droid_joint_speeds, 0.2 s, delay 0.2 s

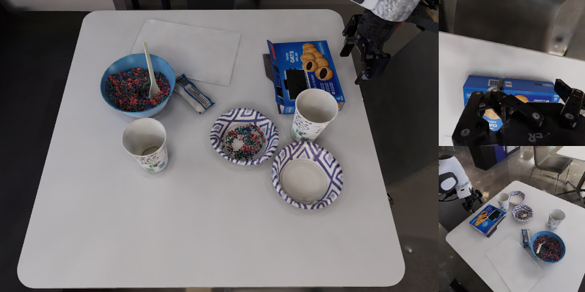R joints 49 44 -33 -113 31 150 83, 591 148 59, 6 -8 -99, 100 7 6, 89. Camera 1069 -230 669, -45 5 -89, 12 99 0

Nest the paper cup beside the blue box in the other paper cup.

[0.34, 0.21, -0.30, -0.03, -0.38, 0.15, 0.09, 0.00]
